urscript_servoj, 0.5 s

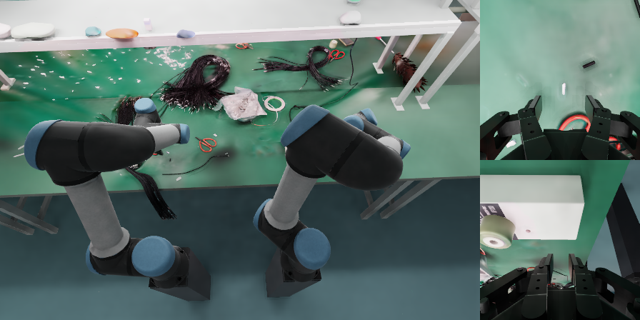R joints -225 -79 116 -92 -59 37, 435 -316 131, 3 71 -70, -100 3 0, 21. L joints -186 -67 114 -137 -90 109, 545 329 37, 0 0 -100, -91 42 0, 54. Camera -182 -23 1049, 53 -1 -85, -4 -100 -1
servoj([-3.9248, -1.3866, 2.0310, -1.6129, -1.0267, 0.6417]) # right
rq_move(192) # right
servoj([-3.2402, -1.1701, 1.9911, -2.3928, -1.5718, 1.9064]) # left
rq_move(92) # left

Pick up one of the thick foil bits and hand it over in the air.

servoj([-3.2403, -1.1581, 1.9981, -2.4134, -1.5718, 1.9305]) # left
rq_move(191) # left
